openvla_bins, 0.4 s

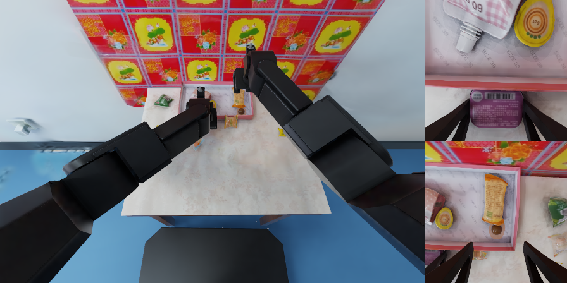R 117 -177 656, -3 16 99, 100 -3 3, 61. L -40 -63 709, -2 19 98, 100 -1 2, 60. Base. Camera 600, 2 -49 -87

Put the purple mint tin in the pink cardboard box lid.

128 128 128 128 128 128 156 146 126 102 125 155 166 48 128 128 128
